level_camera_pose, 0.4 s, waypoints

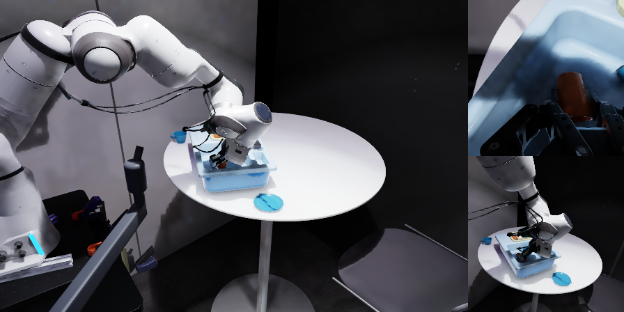R -55 618 1079, -41 77 49, 77 0 64, 39. Camera 673, 0 48 88, 100 0 0
R486654520459577549577500564039

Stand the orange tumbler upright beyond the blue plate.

R486652520458576549576500564000
